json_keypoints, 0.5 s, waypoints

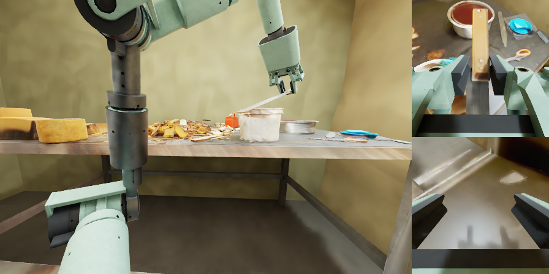R 743 -420 -653, 77 1 -64, -1 -100 -3, 75. L 659 198 191, 76 0 -65, 2 -100 4, 25. Base. Head 46 10. Camera 72 29 97, 69 70 -15, 71 -70 0
{"right": {"points": [651.0, -421.8, -576.0, 743.5, -372.6, -651.4, 742.5, -467.9, -654.5]}, "left": {"points": [568.1, 198.8, 269.0, 659.7, 175.6, 191.7, 658.6, 220.9, 190.1]}, "base": [0.0, 0.0, 0.000], "head": [0.803, 0.175]}

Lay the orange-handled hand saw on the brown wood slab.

{"right": {"points": [650.8, -422.0, -576.2, 743.4, -372.7, -651.4, 742.5, -468.1, -654.5]}, "left": {"points": [553.3, 427.5, 344.8, 654.7, 443.5, 280.2, 640.2, 475.4, 275.1]}, "base": [0.4, 0.1, 0.003], "head": [0.802, 0.174]}
